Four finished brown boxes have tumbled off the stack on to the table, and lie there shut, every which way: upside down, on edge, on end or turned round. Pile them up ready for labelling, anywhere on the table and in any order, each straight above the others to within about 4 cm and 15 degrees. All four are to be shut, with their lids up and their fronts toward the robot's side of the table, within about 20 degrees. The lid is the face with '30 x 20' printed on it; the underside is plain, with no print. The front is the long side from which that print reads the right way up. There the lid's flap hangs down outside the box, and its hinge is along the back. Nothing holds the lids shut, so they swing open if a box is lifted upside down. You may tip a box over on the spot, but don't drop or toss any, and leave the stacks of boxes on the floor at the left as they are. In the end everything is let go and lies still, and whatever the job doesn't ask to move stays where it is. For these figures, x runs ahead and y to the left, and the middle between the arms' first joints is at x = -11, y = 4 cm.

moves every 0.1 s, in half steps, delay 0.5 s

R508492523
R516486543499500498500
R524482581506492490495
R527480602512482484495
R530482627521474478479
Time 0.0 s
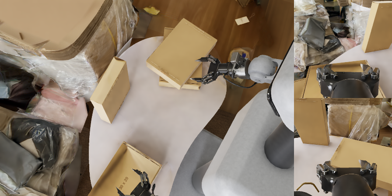C571 R548800384423559525530499595088e675709327 L476800271438558553565499576088e584724173

R530492629524470475482
R525498624524468475470
R520504615523468477479
R519514609523466477469
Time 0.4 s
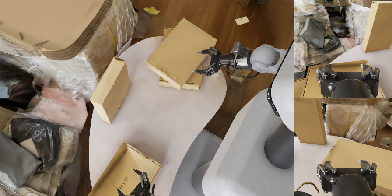C571 R551796395424561522525496597085e674707335 L476800271438558553565499576088e584724173

R520522606523466477479
R519536603521466478470
R521546600519466478480
R522554589515468479482
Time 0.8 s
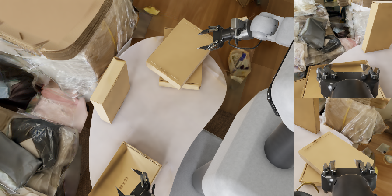C571 R556795419431570516500478597056e670699356 L476800271438558553565499576088e584724173

R520556582514472482491
R513574573510476485490
R505590567510480489500
R503598551504488493500
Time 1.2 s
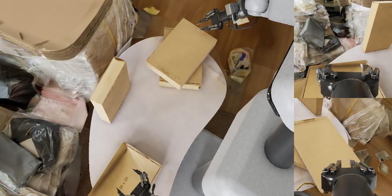C571 R558800439438578510470465589020e658694375 L476800271438558553565499576088e584724173

R506598538500496494500
R508576523
R507554512
R507524511
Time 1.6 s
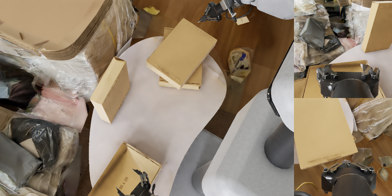C571 R561814453446584505447462576000e643703384 L476800271438558553565499576088e584724173

R503508503
hold
hold
hold
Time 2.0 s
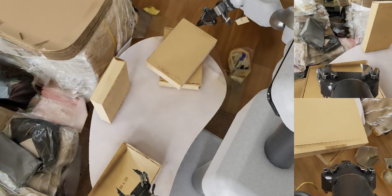C571 R561831459449586503442463573000e627719384 L476800271438558553565499576088e584724173

R499502496 L503494510499502502500
R498504492 L503490520495504503500
R495508483 L506488531490510509500
R492508477499500498500 L504486538487514514500e465512486
R492506469498502499500 L508490545487524514494e446512477
R493502465496504501500 L508490552488532516494
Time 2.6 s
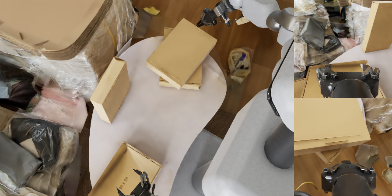C571 R561833459449586504443463573000e625721384 L476800271438558553565500576088e584724172

R498502455496506501500 L506492554486538518488
R499502449494508502500 L509498556487544520491
R499500440492510502500 L507500558488548524484
R499500440494512502500 L508502560488550526488
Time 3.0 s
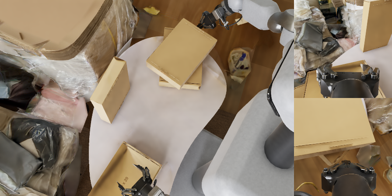C571 R560835456450587504443464574000e628721383 L477798277438558553570510571088e580726171

R498500438494510502500 L509504564491552527482
R496500439492510502500 L509504566494554531487
R497498443492512502500 L509510566497556534481
R499498442494512502500 L507512566499556535487
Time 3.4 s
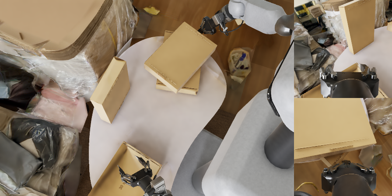C571 R560836448450586504448466579000e635719380 L479797288447556564585526546075e565728166

R499498442494512502500 L505516565502554537481
R497498443493512504500 L504518563505552536487
R498498453495510503500 L504524561508548537484
R499500459496510501500 L502526562510546539489
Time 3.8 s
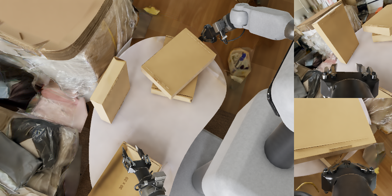C571 R561836437450586506457469585000e644716377 L482797302464549579588547511054e546731165

R497500466496506501500 L503524565514542536488
R498502469496502501500 L503524565516540535492
R505496486 L504528561516534531494
R511490495498502501500 L503532557516530529500
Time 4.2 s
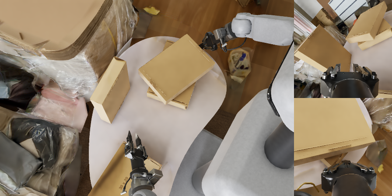C571 R561835428449586508466472590000e650713373 L485799317486539591570569481033e530736171

R518484504 L506534554515526525500e442518576
R518480512 L503536551514522523500e437510575
R514482513 L506538540509516518500
R510486508 L506534531505510511500
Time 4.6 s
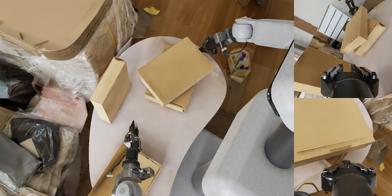C571 R561835423449585509470473591000e652712372 L487803329507528596540587472020e518743183

R506492500 L505518517503504505500e479500528
R502496499 L500506508e484496510
hold
L498502499
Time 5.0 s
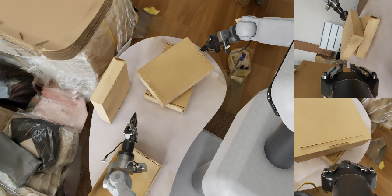C571 R564832424449585509471473592000e654709372 L488809339520520596518596477018e509746197

hold
hold
hold
hold
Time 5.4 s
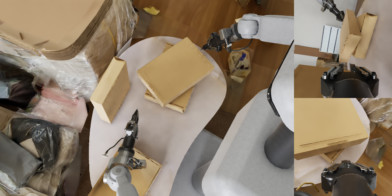C571 R566831425449585509470473592000e655706372 L490812343522518596514597479018e506747203

hold
R498476501 L498502499
R496454501 L496500499
R495424505 L494500502
R497406503 L493500506e472486505
R504388501 L494500510e467486509
R511382495 L499504511
R530384490501500504514 L502506516
R543382491505502509507 L505504526
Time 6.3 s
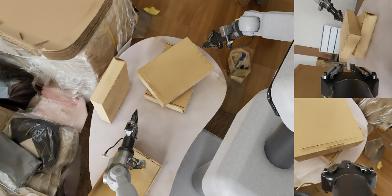C571 R565824426449585508471473592000e657701373 L489812343522518596514597479018e505747203

R566410484517508526507 L516502543501498498500e493506529
R575434480531514546500 L522506550501496498500e496508532
R576484474541502537505 L527508540500498500500
R549504481552484523500 L525506531
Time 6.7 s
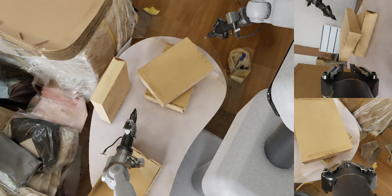C571 R567801426448585508470473592001e664688369 L487813344521519596514597478018e501746205

R527514485555476512500 L519502524502498499500
R527524491555478504500 L518502520
R516520491552480503500 L519502518
R515522494550484501500 L519502516501498498500
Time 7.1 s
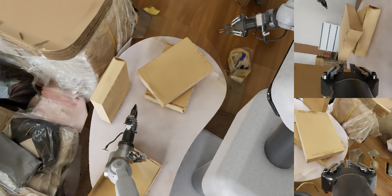C571 R580784423432569524482452586008e678690342 L488814350519519596514596478018e500746209

R513528494548488502505e487536483 L519502516
R512532493547490504505e489526499 L521504517e497500511
R510556483539498514505 L522504521e496502516
R506572482532508529500 L527504524500500500500
